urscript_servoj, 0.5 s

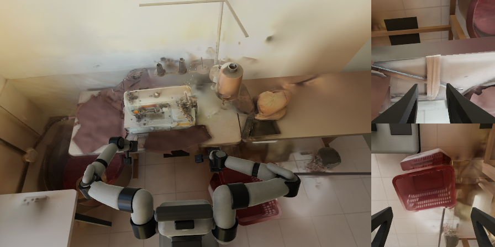R joints -54 72 -74 -142 -6 59 -58, 302 -176 131, 1 1 -100, 100 -1 1, 89. L joints -49 58 -59 -85 -91 -47 -16, 470 313 54, 29 -1 -96, 8 100 1, 30. Camera -84 -18 1304, 49 -1 -87, -7 -100 -2
servoj([-0.9472, 1.2592, -1.2915, -2.4836, -0.1074, 1.0316, -1.0038]) # right
rq_move(2) # right
servoj([-0.8532, 1.0157, -1.0288, -1.4761, -1.5796, -0.8192, -0.2877]) # left
rq_move(170) # left

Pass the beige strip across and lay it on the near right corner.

servoj([-0.8364, 0.9830, -1.0151, -1.4333, -1.6293, -0.8274, -0.2449]) # left
rq_move(169) # left
